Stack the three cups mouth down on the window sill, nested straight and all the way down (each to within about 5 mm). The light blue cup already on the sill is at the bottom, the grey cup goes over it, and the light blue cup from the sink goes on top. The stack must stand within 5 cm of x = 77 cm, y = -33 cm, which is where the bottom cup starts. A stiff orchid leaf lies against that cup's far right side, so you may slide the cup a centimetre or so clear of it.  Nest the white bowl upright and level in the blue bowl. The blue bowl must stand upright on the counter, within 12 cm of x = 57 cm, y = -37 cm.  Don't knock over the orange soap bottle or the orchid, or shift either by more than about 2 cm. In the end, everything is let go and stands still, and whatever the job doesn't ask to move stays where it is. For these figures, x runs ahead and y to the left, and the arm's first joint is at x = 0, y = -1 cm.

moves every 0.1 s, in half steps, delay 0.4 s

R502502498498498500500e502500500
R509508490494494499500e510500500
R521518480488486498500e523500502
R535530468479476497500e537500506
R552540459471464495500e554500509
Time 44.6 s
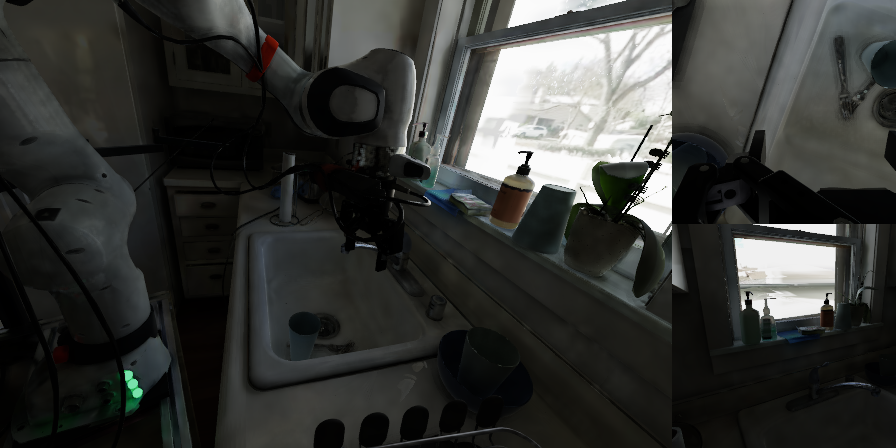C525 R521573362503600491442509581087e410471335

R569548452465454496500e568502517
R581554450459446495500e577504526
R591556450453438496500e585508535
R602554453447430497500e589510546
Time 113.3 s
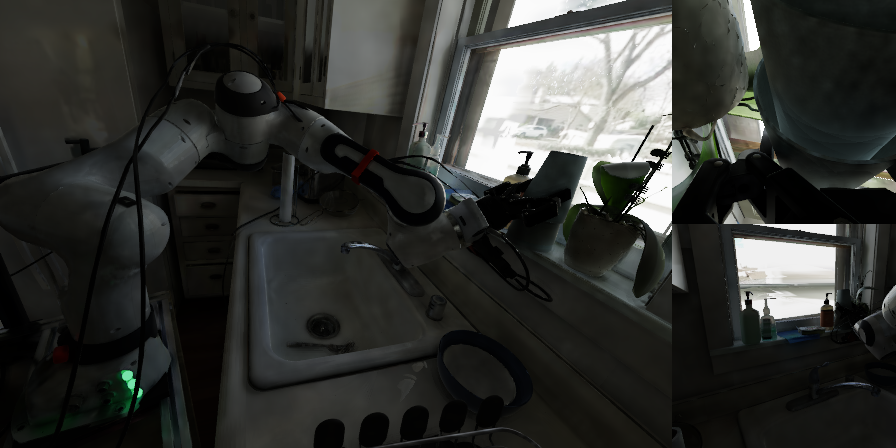C525 R615530384585448508491500600076e452522405

R506516499499496496490
R506516499499496496490
R506518501501496496490
R506522499501496496490
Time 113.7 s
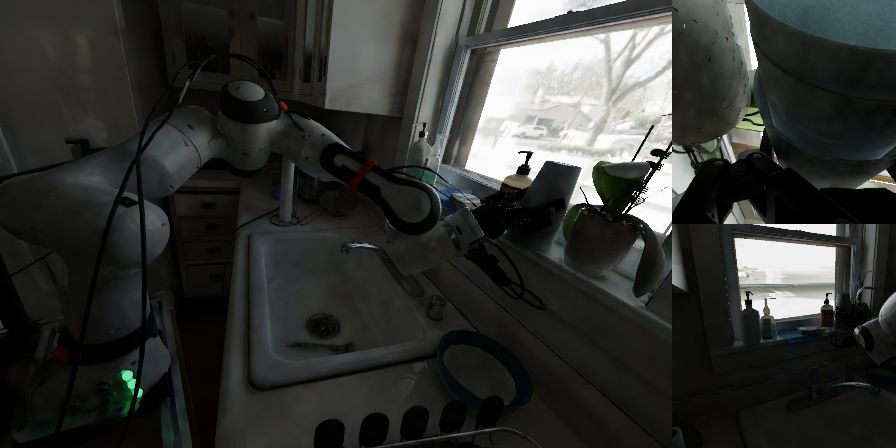C525 R615534383585448507491500600076e452525407

R506522499501496496490e510554513
R506516499499496496490e510552511
R508512501499496496490
R508506501499494496490
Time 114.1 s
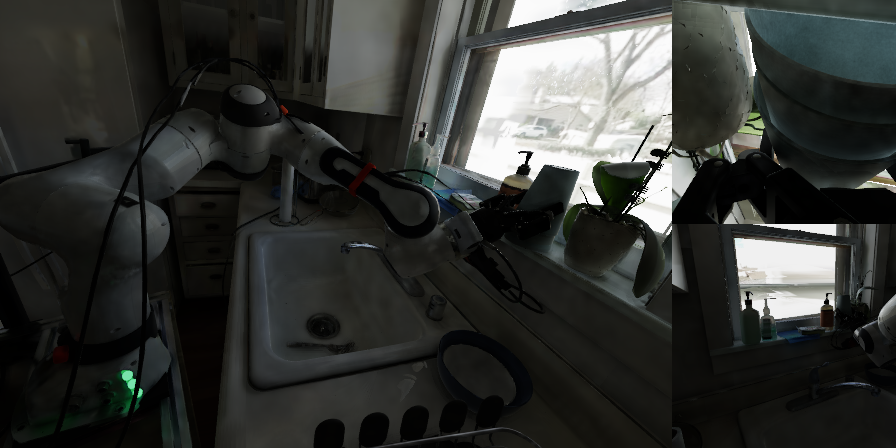C525 R614536383585448507491500600076e452527407

R509506503499494496490
R509506503
R509506503
R507508505
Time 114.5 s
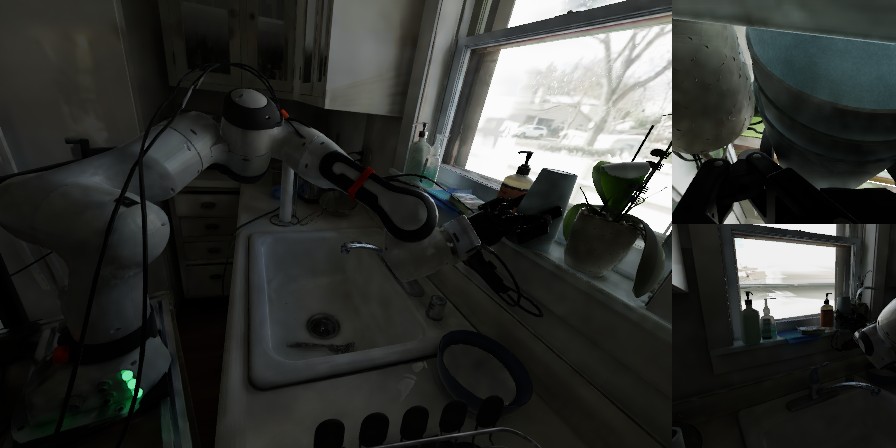C525 R614537383585447507491500600076e452529408

R507506503
R505506503
R502506502
R502506500
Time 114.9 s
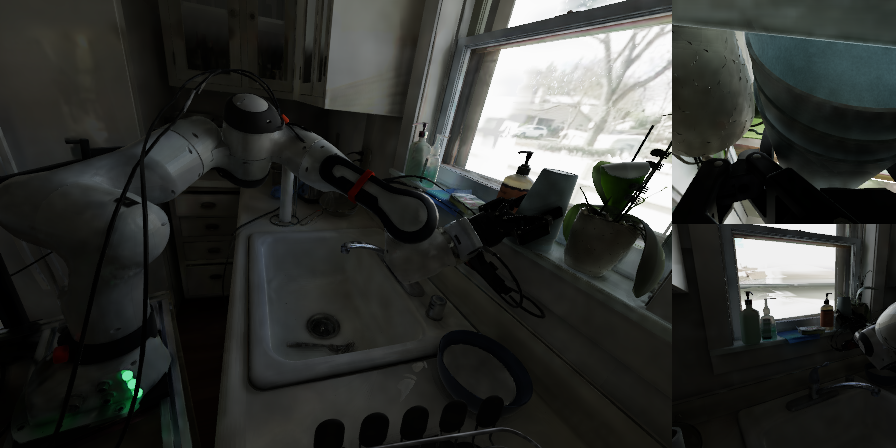C525 R615537383584446508489499599076e453532409

R500506500
R500506498
R500506498
R500506498
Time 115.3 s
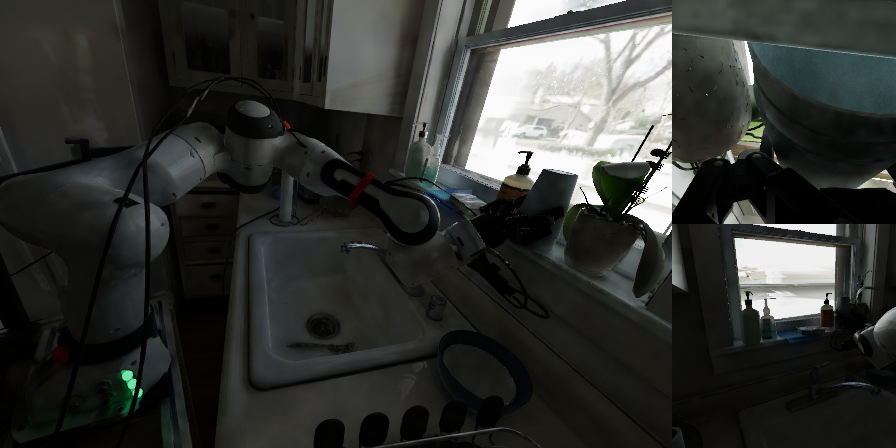C525 R615537383583445510489500599076e453534409

R500506498
R500506498
R500504500
R500504500
R500504500
R500504500500502502514
R500504500500502502511
R500504500500502502511
R500500498500502502506
R499486496
R499480494
